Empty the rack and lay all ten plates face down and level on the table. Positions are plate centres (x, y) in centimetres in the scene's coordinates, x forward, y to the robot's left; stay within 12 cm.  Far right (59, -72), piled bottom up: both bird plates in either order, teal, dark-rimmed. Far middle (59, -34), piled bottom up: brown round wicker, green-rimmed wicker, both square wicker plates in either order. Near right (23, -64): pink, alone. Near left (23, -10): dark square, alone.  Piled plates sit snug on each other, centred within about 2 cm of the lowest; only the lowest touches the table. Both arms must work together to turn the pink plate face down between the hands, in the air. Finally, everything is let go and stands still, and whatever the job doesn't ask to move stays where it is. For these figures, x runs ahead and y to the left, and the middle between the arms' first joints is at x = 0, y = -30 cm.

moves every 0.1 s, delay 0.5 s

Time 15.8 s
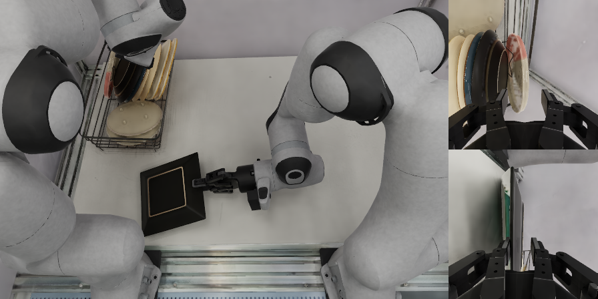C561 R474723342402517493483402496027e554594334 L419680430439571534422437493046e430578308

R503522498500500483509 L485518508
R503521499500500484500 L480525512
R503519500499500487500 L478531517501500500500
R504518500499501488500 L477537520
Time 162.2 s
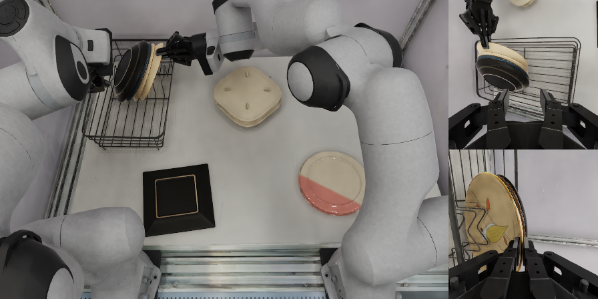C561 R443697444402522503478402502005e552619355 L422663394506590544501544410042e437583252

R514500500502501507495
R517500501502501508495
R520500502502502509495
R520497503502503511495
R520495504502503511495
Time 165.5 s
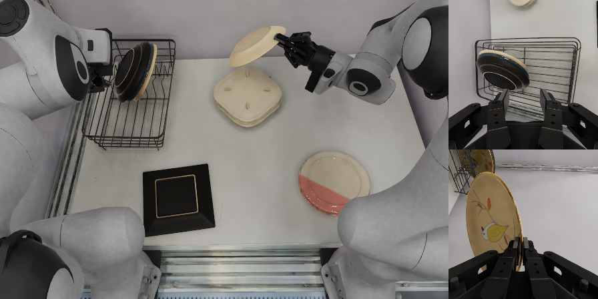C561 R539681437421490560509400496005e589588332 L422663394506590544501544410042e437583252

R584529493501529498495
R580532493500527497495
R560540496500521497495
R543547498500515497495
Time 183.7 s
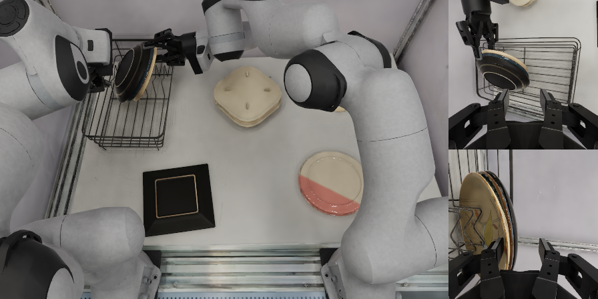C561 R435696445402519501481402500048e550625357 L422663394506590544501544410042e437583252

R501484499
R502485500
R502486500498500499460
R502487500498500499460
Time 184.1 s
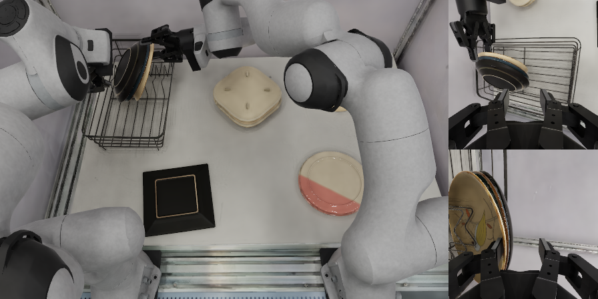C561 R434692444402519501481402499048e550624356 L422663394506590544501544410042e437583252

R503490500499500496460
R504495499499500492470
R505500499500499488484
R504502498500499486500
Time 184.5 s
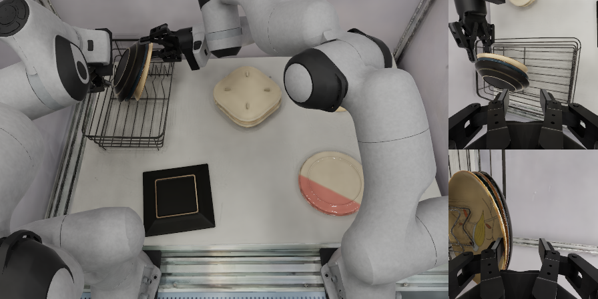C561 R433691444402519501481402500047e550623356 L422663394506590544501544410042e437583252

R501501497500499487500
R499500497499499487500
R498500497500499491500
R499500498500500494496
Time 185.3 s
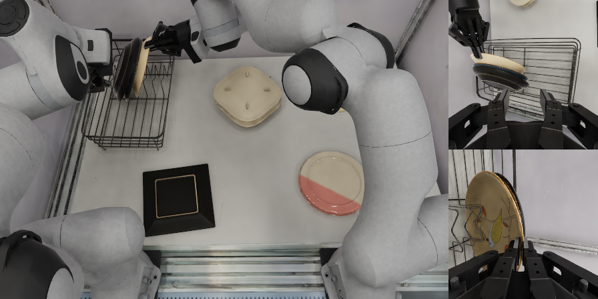C561 R435690444406535501465406501004e548618353 L422663394506590544501544410042e437583252

R502503500
R501502500
hold
hold
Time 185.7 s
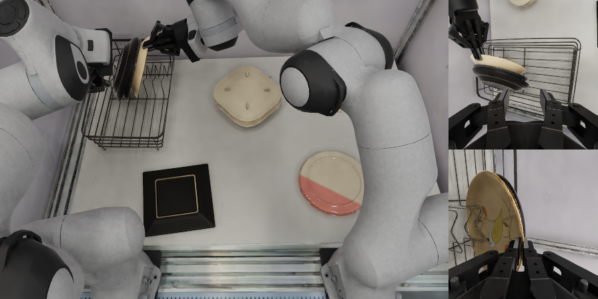C561 R435690444407537502463407501004e547618352 L422663394506590544501544410042e437583252

hold
hold
hold
R503500500500500502496
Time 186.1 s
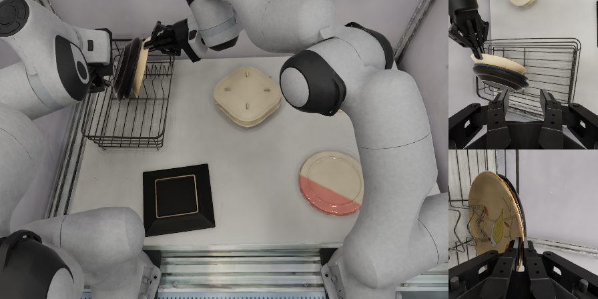C561 R435691444408538501462408501004e547618352 L422663394506590544501544410042e437583252

R506500500500500505496
R510500500500500509496
R514500500500500513496
R517499500501500516496
R517498500501500518496
R517496501501500519496
R515493501501500520496
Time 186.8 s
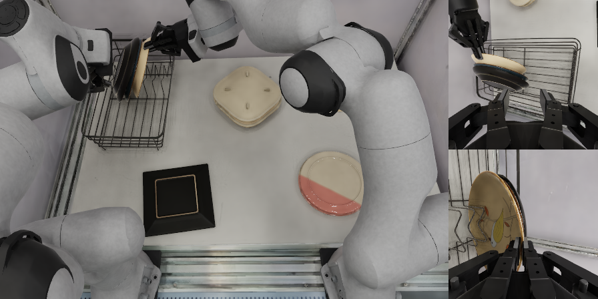C561 R435691444407538501462407501004e548617352 L422663394506590544501544410042e437583252

R516490502501500521496
R516487503502501522496
R517480504502501523496
R518475504502502523496
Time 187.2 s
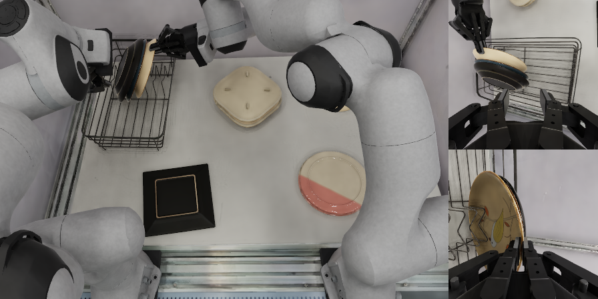C561 R441692443404528501472404502004e552618354 L422663394506590544501544410042e437583252

R520466504502502519496
R522459504502502516496
R526452503502502512496
R530447501502502510496
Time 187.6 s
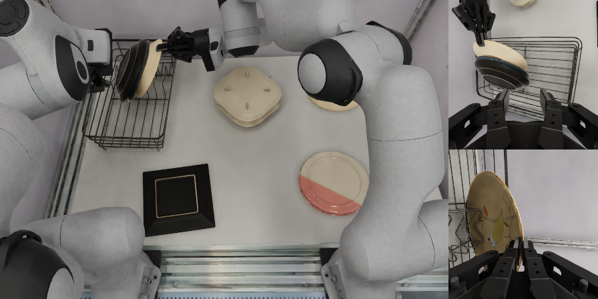C561 R446691443401513499487401502004e557619356 L422663394506590544501544410042e437583252

R540449500502502508496
R547452497501502507496
R555460495501502506496
R561467494501503506496
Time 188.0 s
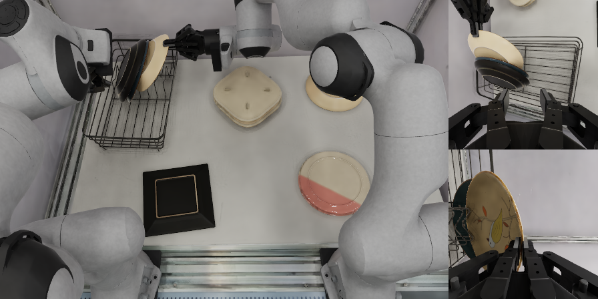C561 R451687444400503499497400502004e562618357 L422663394506590544501544410042e437583252

R566477491501506505496
R569484489501509505496
R572493487503514505496
R574499485504520506496
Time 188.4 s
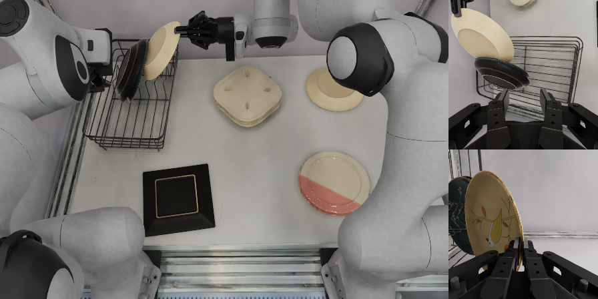C561 R465675445400500501500400501004e570610353 L422663394506590544501544410042e437583252

R576503484505524506496
R577506483505526505496
R578506482505526504496
R578504483505527504496
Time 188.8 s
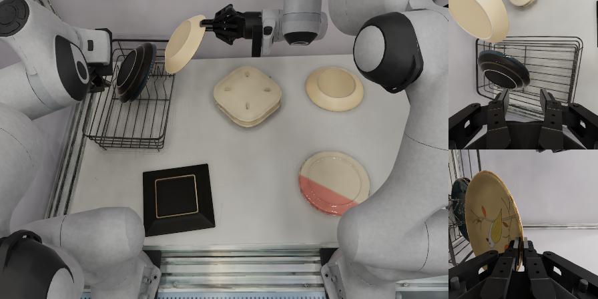C561 R485672444400499508501400503004e578601347 L422663394506590544501544410042e437583252

R578503485506527504496
R578503486506527503496
R578503487507527503496
R578504488507528503496
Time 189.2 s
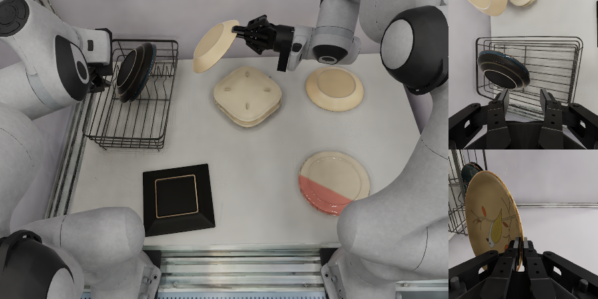C561 R506676441404498528503400502004e584594340 L422663394506590544501544410042e437583252

R578504489507528503496
R578504489507528502496
R579505489507528501496
R579504490507528501496
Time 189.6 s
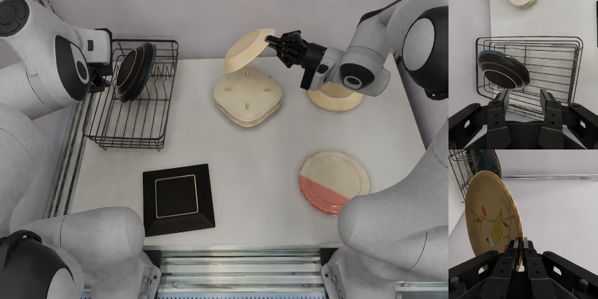C561 R533682436416497554504400500004e589588331 L422663394506590544501544410042e437583252

R580505490507528500496
R580505490507528500496
R576507491507526499496
R571510492506525499496
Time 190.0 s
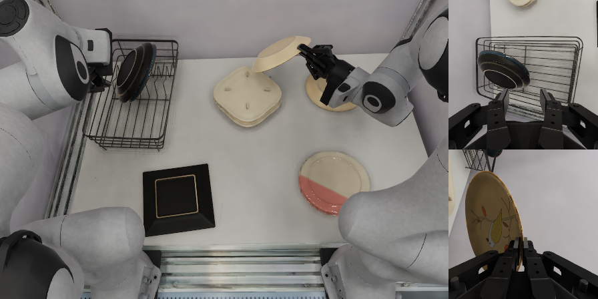C561 R557687433434495575506400498004e593586327 L422663394506590544501544410042e437583252

R552517496506519499496
R534525500506514499496
R517527503505508498496
R508526506505506498496
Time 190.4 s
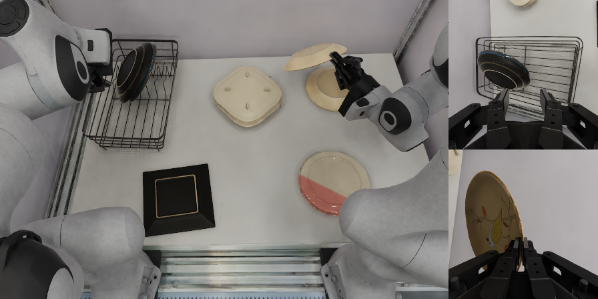C561 R577691429452493588506400496004e596585325 L422663394506590544501544410042e437583252

R506518509505504498496
R507508512505504498496
R508502512506504498496
R508498512506504498496
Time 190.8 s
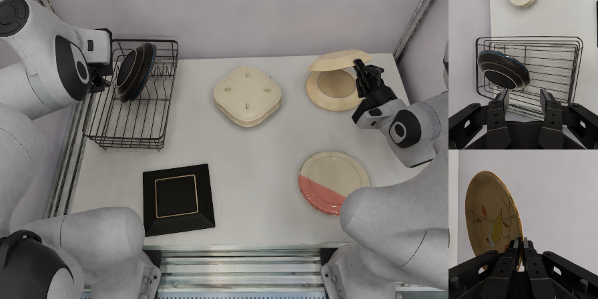C561 R592695426467492594505400494004e600587326 L422663394506590544501544410042e437583252

R507498510506504498496
R507499510505504497496
R505501508504503498496
R503502506502502499496
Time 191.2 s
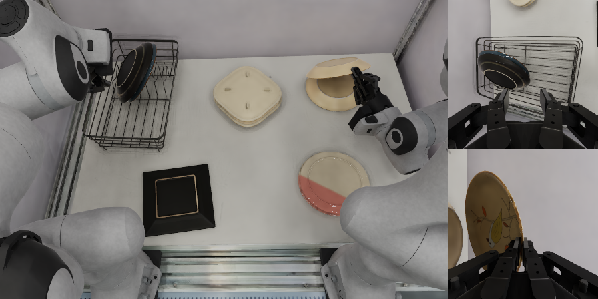C561 R592701425469493595506400494004e603591330 L422663394506590544501544410042e437583252

R501502503
hold
R498499500
R498498500
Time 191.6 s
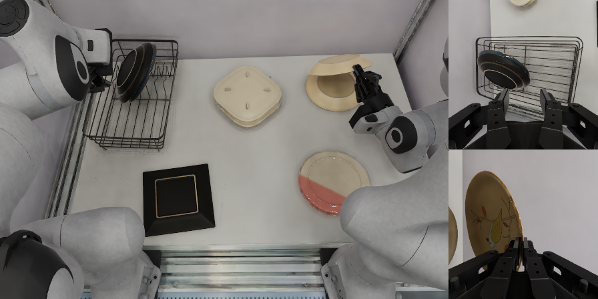C561 R594700427471490595504401490004e604592331 L422663394506590544501544410042e437583252

R499497500
R499498499
R500498499
R500498499
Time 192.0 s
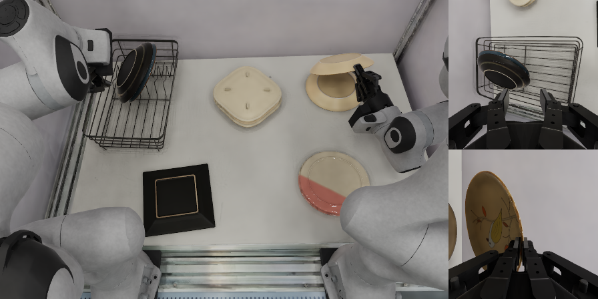C561 R595701428472489595504401489004e605593332 L422663394506590544501544410042e437583252

R500498499
R500498499
R500498499
R500498499
R500498499
R500498499
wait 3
R499501498
R499501498
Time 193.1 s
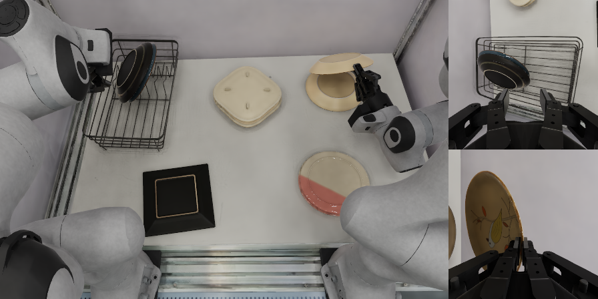C561 R594701428472488595504401489004e605593332 L422663394506590544501544410042e437583252

hold
hold
hold
hold
hold
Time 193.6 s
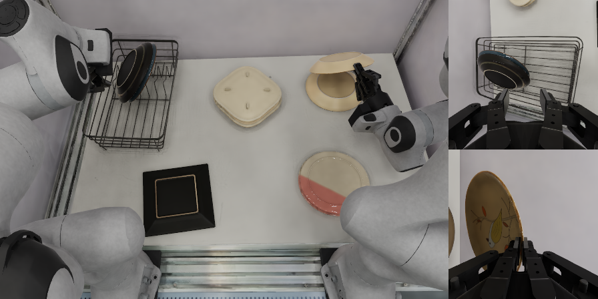C561 R594700428472488595503401489004e605593332 L422663394506590544501544410042e437583252

R500505500
R500509500501501500496
R501516500
R501523500501502499496
R501527501
R501528502502502498496
R502524503503501498496
R503521505504501499496
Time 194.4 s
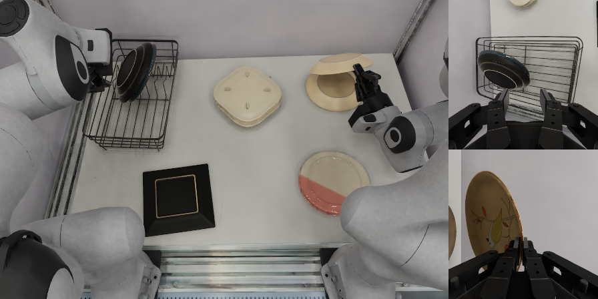C561 R594701427472489595503401490004e605593332 L422663394506590544501544410042e437583252

R504517506504501499496
R504517505503501499496
R504515504503501498496
R504513503502501498496
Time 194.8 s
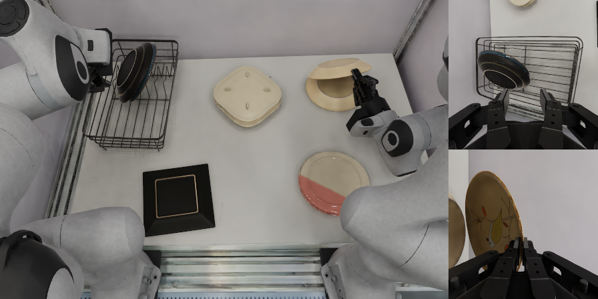C561 R593706426473491596503400491004e606595334 L422663394506590544501544410042e437583252

R504514501501501498514
R505516498500500498505
R505518496499500497510
R506521493498500497500
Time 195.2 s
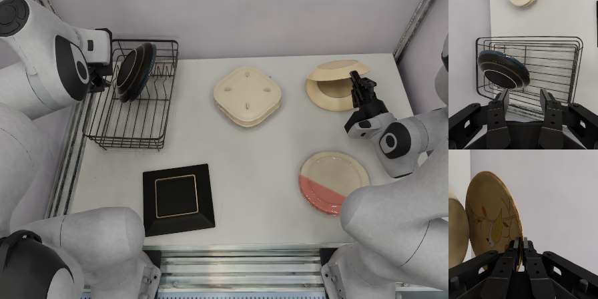C561 R593707426473490596504401490004e608597336 L422663394506590544501544410042e437583252

R505524491496500497509
R503526488495500496505
R502528487493499496509
R502528487493499496505
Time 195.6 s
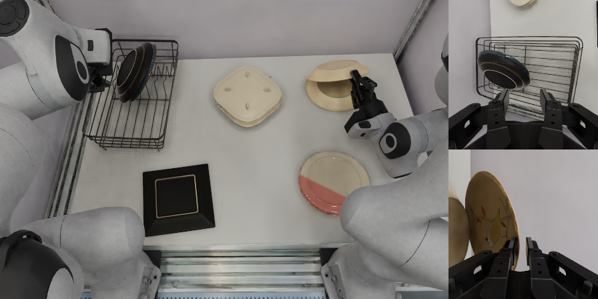C561 R594708426473489596503401490012e608597336 L422663394506590544501544410042e437583252

R502528487493499495510
R501528488493498495505
R501528489492498495510
R500529490492498495506
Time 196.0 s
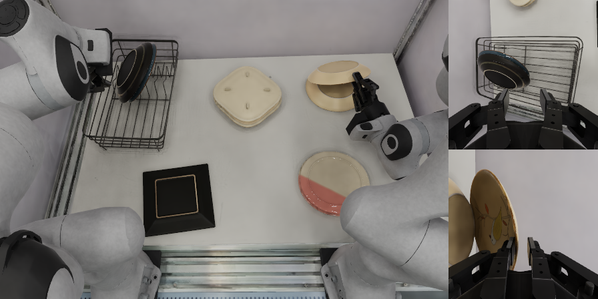C561 R595710425474492596502400493019e608597336 L422663394506590544501544410042e437583252

R499528491492498495510
R498528493493498495505
R498528494493498495510
R498528496493498495505
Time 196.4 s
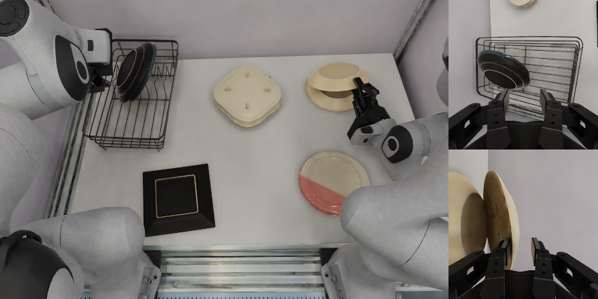C561 R596715423475499597501400499029e608597336 L422663394506590544501544410042e437583252

R498528497493498495509
R499528499494498496500
R500529500492499495500
R500530501490499494500
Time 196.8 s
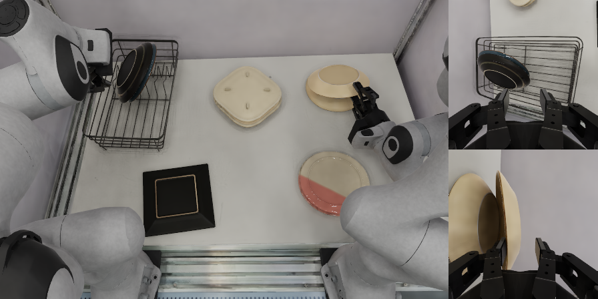C561 R597720421474507596499400507039e608597336 L422663394506590544501544410042e437583252

R500529502489499494500
R499525503489498495500
R501520499490498495500
R502516494491499496500
